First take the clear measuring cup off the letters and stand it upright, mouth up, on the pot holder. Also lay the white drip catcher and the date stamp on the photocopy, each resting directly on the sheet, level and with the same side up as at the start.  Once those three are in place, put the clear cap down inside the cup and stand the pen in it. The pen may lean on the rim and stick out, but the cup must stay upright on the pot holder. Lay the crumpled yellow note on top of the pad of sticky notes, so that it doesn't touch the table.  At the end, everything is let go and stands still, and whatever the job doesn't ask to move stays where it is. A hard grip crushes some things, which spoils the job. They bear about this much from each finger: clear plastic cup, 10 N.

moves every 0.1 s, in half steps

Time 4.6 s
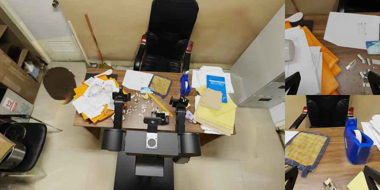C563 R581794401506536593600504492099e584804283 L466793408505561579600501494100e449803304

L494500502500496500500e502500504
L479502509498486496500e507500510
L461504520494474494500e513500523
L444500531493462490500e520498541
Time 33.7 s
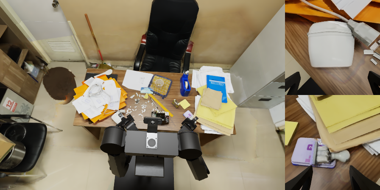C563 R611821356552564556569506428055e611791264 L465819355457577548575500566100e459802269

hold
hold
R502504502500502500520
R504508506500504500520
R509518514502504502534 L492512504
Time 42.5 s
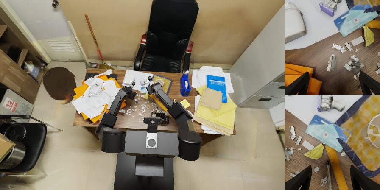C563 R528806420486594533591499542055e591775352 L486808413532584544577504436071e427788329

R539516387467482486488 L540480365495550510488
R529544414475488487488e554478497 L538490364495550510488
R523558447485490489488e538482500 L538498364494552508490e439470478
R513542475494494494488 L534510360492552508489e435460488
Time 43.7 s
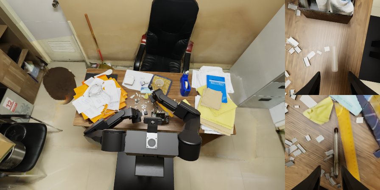C563 R533818404491599514587501549030e601767354 L504818358540591505513500401041e413781324

R512496507504498494500 L504512496e497492514
R496494502 L498504500
R494500496 L493498510
R496500496 L495498510
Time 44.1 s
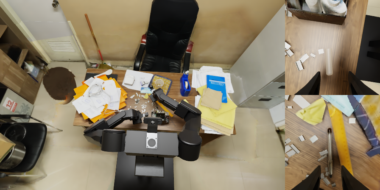C563 R534817405493599515587499549030e602766355 L504819356540592503511499401041e413781325

R496500496 L495498510
R496498496 L496500508
R498496500 L496500504
hold
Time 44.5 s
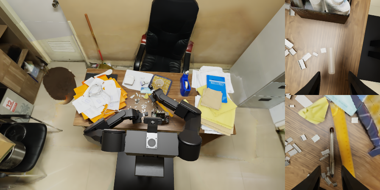C563 R533818404492599515587500549030e602765355 L504819357539592504512499401041e413781325

hold
hold
hold
R500510504 L504514504500500506500
R498520508 L508530506499498510500
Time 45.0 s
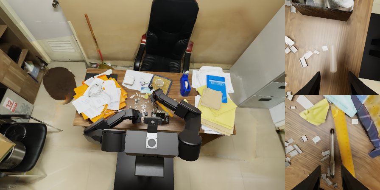C563 R533818405491598516587500549030e602765355 L503821358536593505513500401041e413781326

R495546514500500498494 L520556507497496512500
R491570519498500498494e473500514 L528574502497498514500e544520525
R489576511496500498493e469504512 L524562497494500508500e529510524
R499568510498500494500 L512542499498502506500
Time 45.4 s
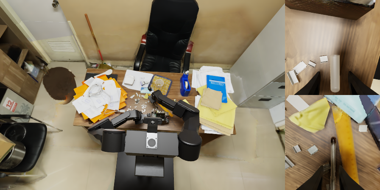C563 R531828408491598516586500550022e598766356 L506832360529596504514500401041e419783329

R503546510 L508520502
R500538498 L510506495
R498528492 L510500493
R495522488 L508500494e500496508
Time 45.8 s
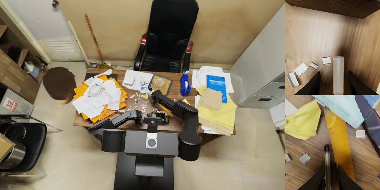C563 R532832409492598517587499549021e597766357 L506834360528596505515501401041e419784329

R495516490 L508500494e500496508
R496516492 L506500496
R496516492 L504500498
R496516492
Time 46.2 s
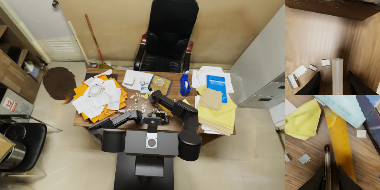C563 R532833409492598516587499549021e597767357 L507834360528596505515501401041e419783330

R496512492
R498506496
hold
hold
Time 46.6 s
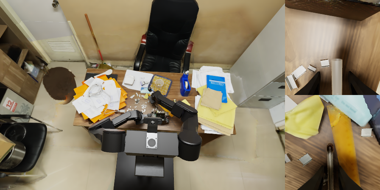C563 R532834408492598515587499549021e596767356 L507834360528596505514501401041e420783330

hold
R500500500500500500485 L500500500500500498469
R500500500500500500485 L500500498498500498469
R500500500500500500495 L498500500498500500483
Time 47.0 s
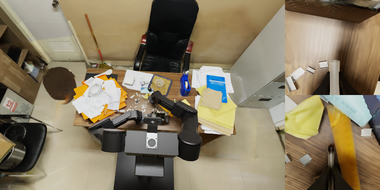C563 R532834408492598515587499549006e596767356 L508834359530595504514500401013e420783330

hold
hold
hold
R500486500 L496486500
R500470500 L494470500
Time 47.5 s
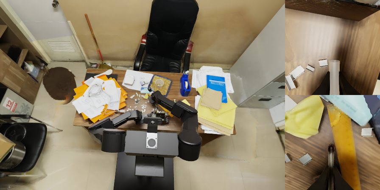C563 R532834408492599515587499549006e596767356 L507833359529596503514499401013e419783330

R502428506512500505500 L494428504
R507388516523502511500 L494394508504498496500
R529358524537506516500 L510378541511490489500e487460547
R544348531549508521500 L525382559513484485500e498458562
